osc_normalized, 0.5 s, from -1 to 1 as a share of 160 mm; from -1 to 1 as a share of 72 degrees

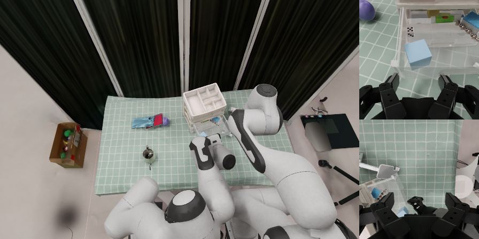R 337 -250 311, 2 0 -100, -100 -1 -2, 85. L 371 -90 83, 61 20 -77, 31 -95 0, 65. Camera -114 50 1233, 49 1 -87, -2 -100 -2

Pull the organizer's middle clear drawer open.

[0.000, 0.000, 0.000, 0.000, 0.000, 0.000, -1.00, 0.001, 0.004, -0.002, 0.000, 0.000, 0.000, -0.30]
